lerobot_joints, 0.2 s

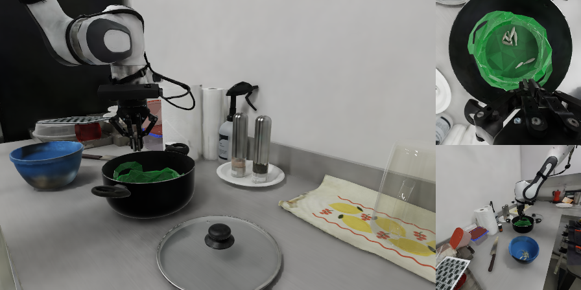R joints -13 26 18 -121 -17 146 -36, 582 61 147, 3 -2 -100, -81 59 -3, 9. Camera 239 -596 368, 68 68 -29, 71 -70 2
{"j1.pos": -12.7, "j2.pos": 25.6, "j3.pos": 18.2, "j4.pos": -121.0, "j5.pos": -17.2, "j6.pos": 146.4, "j7.pos": -35.8, "grip.pos": 10}

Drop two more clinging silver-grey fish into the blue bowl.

{"j1.pos": -14.8, "j2.pos": 23.8, "j3.pos": 20.0, "j4.pos": -123.4, "j5.pos": -14.9, "j6.pos": 145.5, "j7.pos": -38.3, "grip.pos": 0}
